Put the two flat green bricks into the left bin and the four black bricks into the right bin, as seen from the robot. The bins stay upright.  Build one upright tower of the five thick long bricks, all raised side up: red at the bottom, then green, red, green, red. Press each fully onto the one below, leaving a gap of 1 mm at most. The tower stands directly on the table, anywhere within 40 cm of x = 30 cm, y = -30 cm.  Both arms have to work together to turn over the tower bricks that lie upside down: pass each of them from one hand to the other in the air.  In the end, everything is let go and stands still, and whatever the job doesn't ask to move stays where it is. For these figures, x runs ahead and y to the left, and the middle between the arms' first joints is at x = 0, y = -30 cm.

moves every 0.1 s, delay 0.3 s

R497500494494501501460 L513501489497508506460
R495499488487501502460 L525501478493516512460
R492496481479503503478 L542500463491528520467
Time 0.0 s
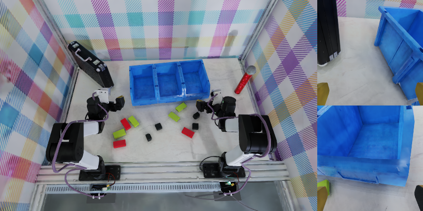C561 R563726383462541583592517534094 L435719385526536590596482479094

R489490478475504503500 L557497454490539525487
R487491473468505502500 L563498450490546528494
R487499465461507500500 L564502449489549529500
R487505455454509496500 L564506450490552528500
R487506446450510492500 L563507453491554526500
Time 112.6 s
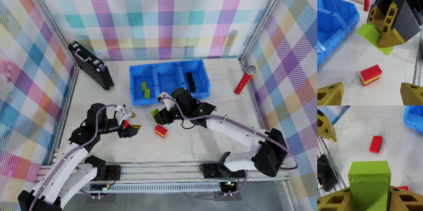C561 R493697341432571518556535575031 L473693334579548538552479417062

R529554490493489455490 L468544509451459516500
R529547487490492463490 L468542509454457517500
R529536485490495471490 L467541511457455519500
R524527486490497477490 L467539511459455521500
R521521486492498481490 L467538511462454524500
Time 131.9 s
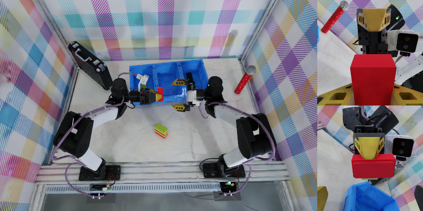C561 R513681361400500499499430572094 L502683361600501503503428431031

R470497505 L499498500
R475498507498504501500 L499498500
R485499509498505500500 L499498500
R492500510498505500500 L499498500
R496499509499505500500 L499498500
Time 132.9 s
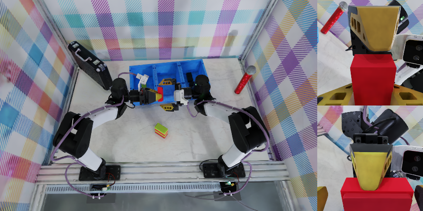C561 R499680360400499492495430571094 L502682361600501503503428430031

R497500506499503500500
R497500506499503500500
R497500506499503500500
R497500506499503500500
R498500505499503500500
R498500503
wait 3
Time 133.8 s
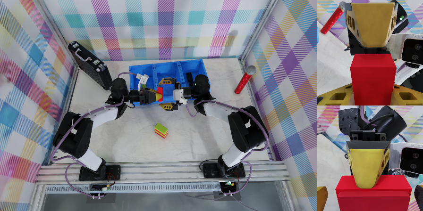C561 R498680361400499494496430572094 L502682361600501503503428430031

hold
R500500500499500500460
R500500500499500500460
R500500500499500500460
R500500499499500500460
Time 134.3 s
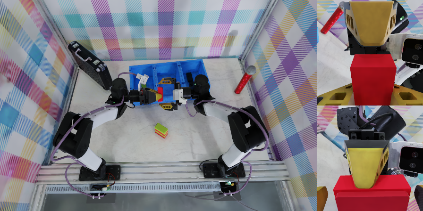C561 R498680361400499495497430572085 L502682361600501503503428430031

R500500500499500500460
R500500500499500500460
L500500500500500500528
L500500500500500500528
L500500500500500500524
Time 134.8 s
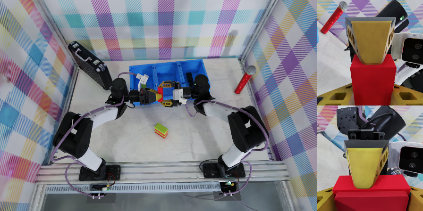C561 R498680361400499495497431572063 L502682361600501503503428430031

hold
hold
hold
L485501500
L469502500499499500500
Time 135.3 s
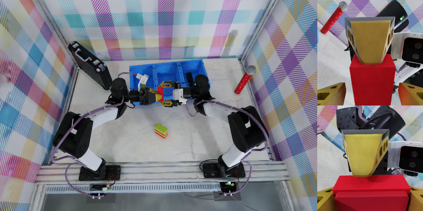C561 R498680361400499495497431573063 L502682361600501503503428430057

R511504497499502498490 L450510500491490503500
R522507495498505496490 L438522499482482507500
R520515488495510489490 L444535497472475513500
R515521481494515482490 L453545499466470517500
R506526477495516474490 L458557502461466523500
R502537476495515466490 L456569504457464529500
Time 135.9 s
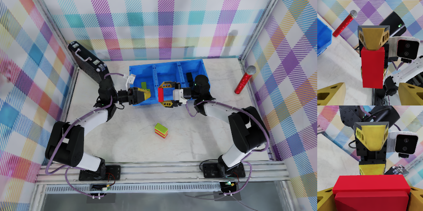C561 R500682361400502498497434575063 L484680361598504518515425436057

R501547476496511457490 L453574505457463535500
R505546478499509450490 L450568505459465539500
R509543477505503446490 L448562501463469544500
R514543474507499443490 L446561497464472547500
R517549475507493440490 L447565493464477550500
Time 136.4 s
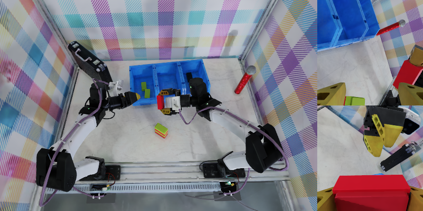C561 R497688353408538513486438577063 L470693364577545546557419484057

R521555476506490438490 L447567488464480552500
R525558478503487440490 L450558486469485548500
R528555479501485443490 L453547485473489543500
R529549484497487454490 L459536485478492536500
R528542487493490463490 L466529486481494531500
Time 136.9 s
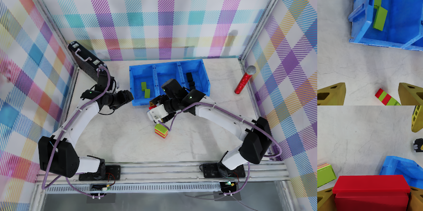C561 R493698346443580515447449567063 L456706366533585540587456523057

R527532489492494472490 L476522486486496522500
R522524489491495478490 L483517487489497515500
R518517488492495483490 L488514488492497510500
R516513488493496487490 L491512490493497507500
R515509488494496489490 L493512491493498506500
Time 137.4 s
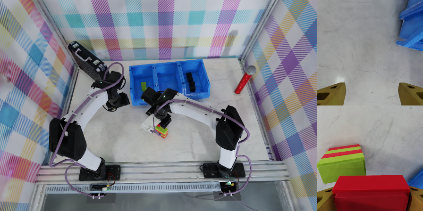C561 R496715343485599508422484561063 L445715365499597525594493533057

R515507489494496491490 L494512491493498505500
R513504489494497492490 L494512491493498505500
R513503490495497493490 L494512491493498505500
R513503490495497494490 L494512491493498505500
R513503490495497494490 L494512491493498505500
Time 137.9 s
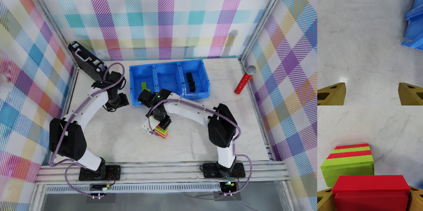C561 R497718343493600505420491560063 L444715365497597525594494534057

R513503490495497494490 L495511492494498505500
R513503490495497494490 L497508494495498503500
R512503490495497494490 L499504496497499502500
R512503490495497494490 L499502498
R511503491496497495490 L500502499
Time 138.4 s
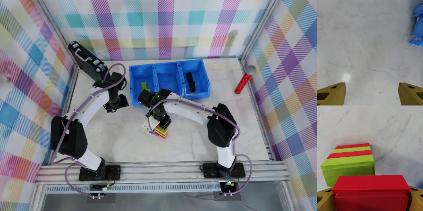C561 R497718343493600505420491560063 L443717363493598520594499535057

R509502492496498496490
R509502492496498496490 L500502499
R509502492496498496490
R509502492496498496490
R509502492496498496490
R509502492496498496490
R508502494497498497490
R506501496498499498490
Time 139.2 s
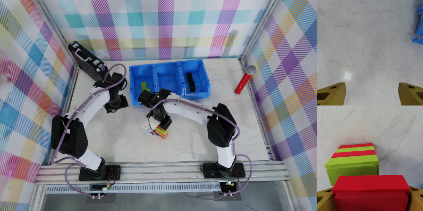C561 R498719342495600504420494559063 L443717363493598519593500536057

R503501497
R503501498
R502501498
R502501498
R502501498
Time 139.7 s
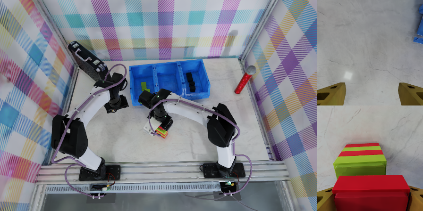C561 R499719341498600502419497558063 L443718362492598518593501536057

R502501498
R502501498
R502501498
R503502496499499499490
R503503494
R504504492498499498490
R505505491498498498490
R504505493498499498490
R504505494
R503504495
R503504496
R503503496
R503503496
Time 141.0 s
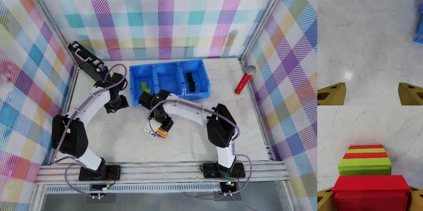C561 R500720339499600501418499557063 L443718362492598518593501536057

R503503496
R502503496
R502503496
R502503496
R502503496
R503503496
R502502497
R501501498
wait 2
R500502498499500499490
R501505498
R501507498498500498490
R501509498498500498490
R501511498498500497490
R501512498497500497490
R501515498497500496490
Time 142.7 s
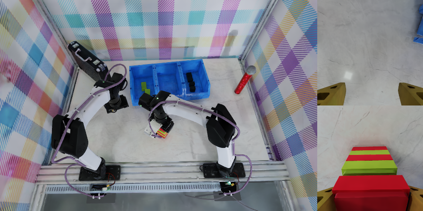C561 R501721339501600500418500557063 L443718362492598518593501536057

R501516498497500496490
R503519497496500495490
R505523496495500493490
R507525495495500492490
R507525495495500493490
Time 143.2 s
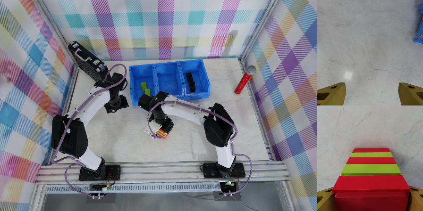C561 R501723338503600499418503557063 L443718362492598518593501536057

R508527494494500492490
R510530493494500491490
R511532492493500490490
R513534491493500489490
R514536490492500488490
R514536490492500488490
R514536490492500489490
R514536490492500489490
R514536490492500489490
R514535490492500489490
R514535490492500488490
R514536490492500488490
R514535490492500489490
R509522494495500493490
R503509498498500498490
R502506498499500499525
R500504499500500500525
R500504499500500500522
R498501501
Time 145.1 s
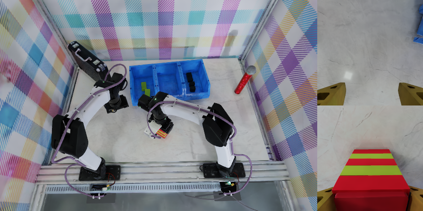C561 R501724338503600498418504557064 L443718362492598518593501536057

R498487501
R498474501502500503500
R503454498503500505500
R507439495504500507500
R525441484504500506500
R540449473503500504500
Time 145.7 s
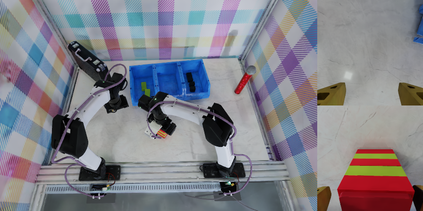C561 R501723338505600497418505556087 L443718362492598518593501536057

R552468465500500501500
R557485463498500497500
R547497470496500494500
R537502476495500492500
R522505486494500491500
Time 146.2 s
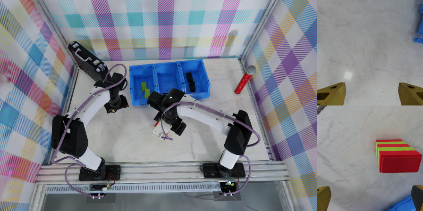C561 R515706328501600500417501556087 L443718362492598518593501536057

R514507491494501490500
R508504495495501493500
R505503497497501495500
R502499499
R502497499
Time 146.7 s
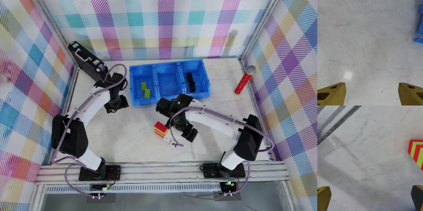C561 R524708323510599494418512556087 L443718362492598518593501536057

R502497499
R501498499
R501498499
R501498499
R502497499
R502497499
R501498500
R501498500
R501498500
R501498500
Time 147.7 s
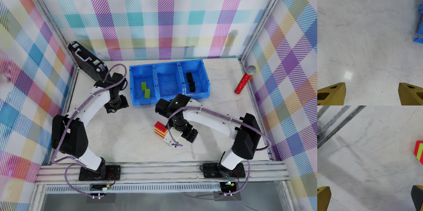C561 R525709322513599492418516555087 L443718362492598518593501536057

R501498500
R501498500
R501498500
R500498500
R499498501
R499498501
R499498501
R498498501
R498498502
R498498502
R498498502
R498498502
R498498502
R499499501
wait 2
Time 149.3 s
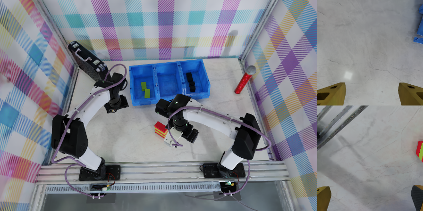C561 R525709322514599492418516556087 L443718362492598518593501536057

hold
hold
hold
hold
hold
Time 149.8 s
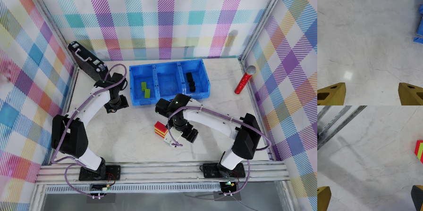C561 R525708322514599492419516556087 L443718362492598518593501536057

done
